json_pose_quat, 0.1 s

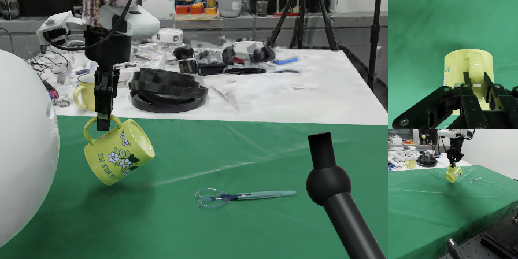R 555 0 139, -3 13 -99, 99 16 -1, 18. Camera -217 -205 464, 92 5 -40, 6 -100 0
{"arm": {"position": [0.555, 0.000, 0.139], "rotation": [0.054, -0.647, -0.760, -0.039], "gripper": 0.018}}

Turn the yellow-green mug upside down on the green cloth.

{"arm": {"position": [0.555, 0.011, 0.135], "rotation": [-0.038, -0.651, -0.757, 0.035], "gripper": 0.000}}
